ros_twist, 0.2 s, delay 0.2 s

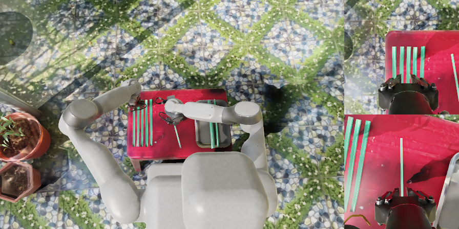R 420 49 34, -1 0 -100, 24 -97 0, 19. L 503 259 72, -1 0 -100, 4 -100 0, 24. Camera 47 56 1433, 29 0 -96, -2 -100 -1

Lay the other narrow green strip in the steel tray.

right_twist: {linear: {x: 0.001, y: 0.011, z: -0.064}, angular: {x: 0.01, y: 0.01, z: 0.00}}
right_gripper: {position: 0.019}
left_twist: {linear: {x: -0.002, y: 0.002, z: -0.002}, angular: {x: 0.00, y: 0.00, z: 0.00}}
left_gripper: {position: 0.024}
